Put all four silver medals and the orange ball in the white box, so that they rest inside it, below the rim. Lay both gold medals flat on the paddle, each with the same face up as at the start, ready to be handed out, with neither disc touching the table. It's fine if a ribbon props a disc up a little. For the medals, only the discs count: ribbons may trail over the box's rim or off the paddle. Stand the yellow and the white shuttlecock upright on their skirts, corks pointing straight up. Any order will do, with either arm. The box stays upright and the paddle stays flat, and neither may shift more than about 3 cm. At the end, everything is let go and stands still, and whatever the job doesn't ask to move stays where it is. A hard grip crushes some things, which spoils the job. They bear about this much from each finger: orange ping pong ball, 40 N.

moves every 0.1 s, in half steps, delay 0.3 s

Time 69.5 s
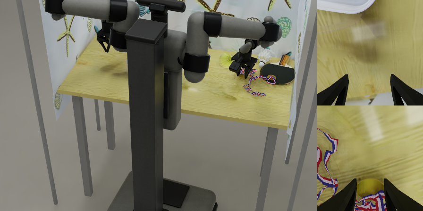C538 R600828736499600499418500558036e604730667 L448801751501600500457501410055e411709678

R572460516500560496490
R567472514499560498490
R566482516499558498490
R566490516499558498490
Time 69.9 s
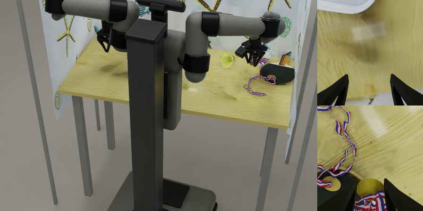C538 R611814740499600500438500578036e604725665 L448801751501600500457501410055e411709678

R554506514499554498490
R548520514498550501490
R541532513498544501490
R536538512498540501490
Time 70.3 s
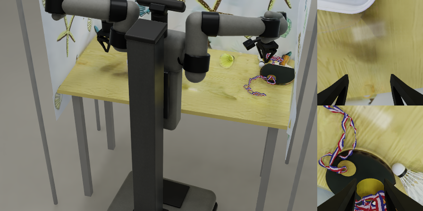C538 R626811743501600501476500597036e604725665 L448801751501600500457501410055e411709678

R522546507498524501490
R514548508501510502490
R507540506
R502532506
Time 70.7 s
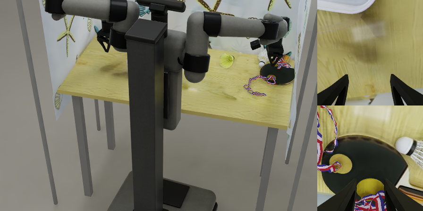C538 R635818745501600500506500600036e604730669 L448801751501600500457501410055e411709678

R496512506500498500514
R496500508502498499514
R498494505502498499511e504504494
R500494504
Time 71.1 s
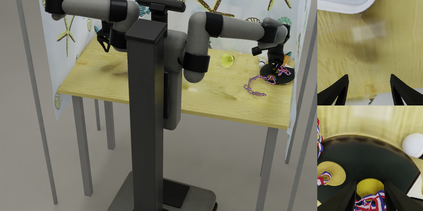C538 R636827745500600499510501599037e604735672 L448801751501600500457501410055e411709678

R497496499
R499496496
R499496498
R500496500
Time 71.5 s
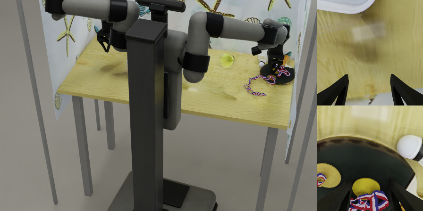C538 R636827747500600501510499600048e604736672 L448801751501600500457501410055e411709678

R500496500
hold
hold
hold
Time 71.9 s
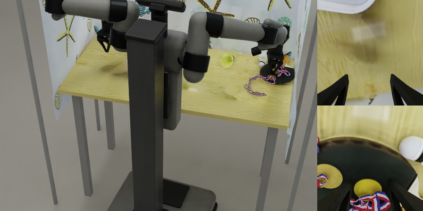C538 R636827746500600500509500600048e604736672 L448801751501600500457501410055e411709678

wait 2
R493480505
R488462507
R463444522501484497500
R442442532502470495500
R420454542504452494496
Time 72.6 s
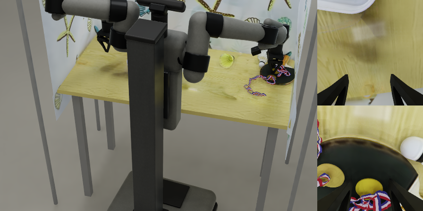C538 R635825746500600500509500600048e604735671 L448801751501600500457501410055e411709678

R413464547504442494500
R413478547504440492495
R411486548505438492500
R411494548506438493500
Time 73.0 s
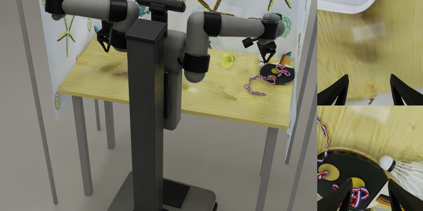C538 R624815752504600502486499599046e603730671 L448801751501600500457501410055e411709678

R413498547505438496500
R415506546505438496500
R416510550507440495500e485526542
R432522542505450496500e487532539
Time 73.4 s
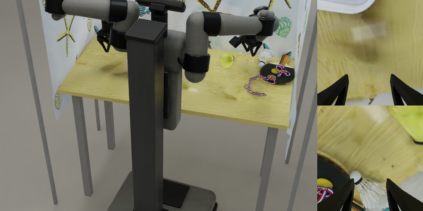C538 R611812760509599506451499587042e601729675 L448801751501600500457501410055e411709678

R441538530503456497500
R456546518501474502500
R475544513500490504500
R492524507
